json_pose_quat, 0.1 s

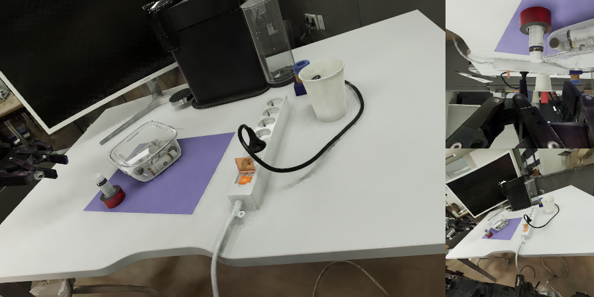R 447 178 131, 13 -87 -48, 99 15 -1, 46. Camera 35 -421 374, 76 39 -52, 21 -90 -38
{"arm": {"position": [0.447, 0.178, 0.131], "rotation": [0.385, 0.559, 0.655, -0.333], "gripper": 0.046}}

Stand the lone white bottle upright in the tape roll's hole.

{"arm": {"position": [0.445, 0.177, 0.143], "rotation": [0.394, 0.555, 0.648, -0.340], "gripper": 0.045}}
